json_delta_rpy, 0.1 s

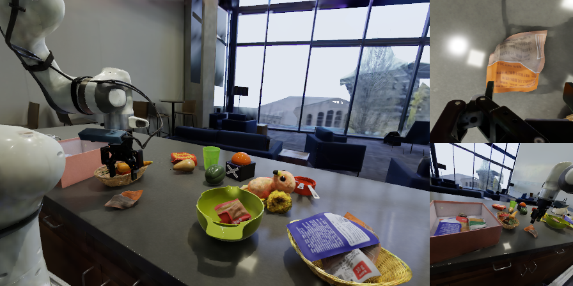R 349 96 91, 0 -1 -100, -17 99 -1, 80. Camera -127 -444 382, 89 39 -23, 41 -91 4

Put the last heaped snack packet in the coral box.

{"arm": {"position": {"x": -0.3, "y": -0.9, "z": -2.8}}}
